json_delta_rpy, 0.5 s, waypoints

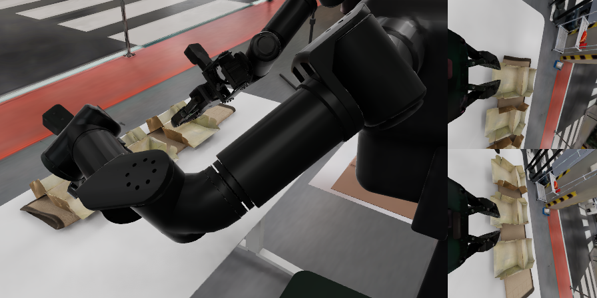R 553 -100 143, 66 6 -75, -9 -98 -16, 39. L 602 228 111, 56 -18 -81, -3 -98 19, 31. Camera -95 757 737, 43 -73 -54, -86 -51 0

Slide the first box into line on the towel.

{"right": {"position": {"x": 0.2, "y": 0.0, "z": 0.2}, "rotation": {"roll": 0.1, "pitch": 0.0, "yaw": 0.1}}, "left": {"position": {"x": 52.2, "y": 33.2, "z": -13.3}, "rotation": {"roll": 1.0, "pitch": 0.8, "yaw": -0.6}, "grip": 0.32}}
